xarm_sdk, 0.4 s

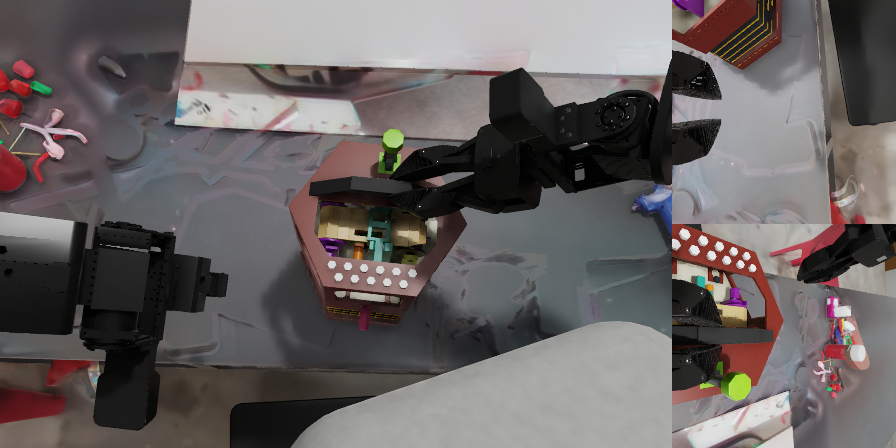R 396 -28 289, 12 75 -65, 99 -16 -1, 18. L 310 214 224, 20 -5 -98, 17 99 -1, 18. Camera 151 56 914, 31 -2 -95, -5 -100 0
right.set_servo_cartesian([396.0, -28.4, 289.3, -179.4, -49.5, 80.1])
right.set_gripper_position(166)
left.set_servo_cartesian([309.9, 214.0, 224.2, -179.4, 11.8, 170.2])
left.set_gripper_position(167)

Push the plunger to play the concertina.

right.set_servo_cartesian([396.5, -28.3, 275.8, -179.6, -49.7, 80.2])
right.set_gripper_position(0)
left.set_gripper_position(163)
